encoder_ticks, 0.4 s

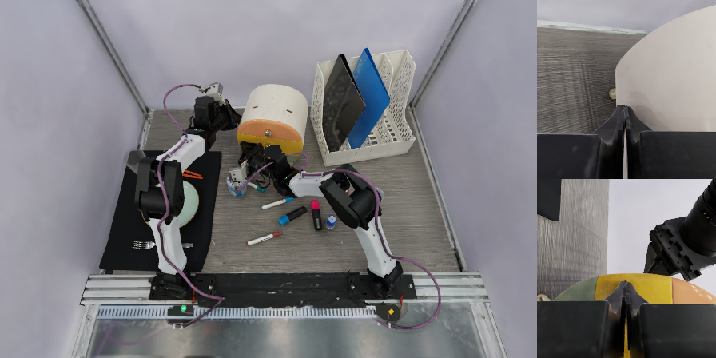R joints 44 126 76 42 -10 -82, 450 126 133, 57 81 -15, 22 2 97, 0. L joints -11 117 86 10 15 -24, 567 142 153, 83 -42 -37, -22 -85 47, 0. Camera -160 8 963, 50 3 -87, 0 -100 -3
2546,3483,2911,2521,1933,1112,0,1926,3379,3023,2157,2214,1772,0

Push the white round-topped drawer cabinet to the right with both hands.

2546,3488,2913,2513,1942,1114,0,1925,3382,3024,2153,2211,1772,0
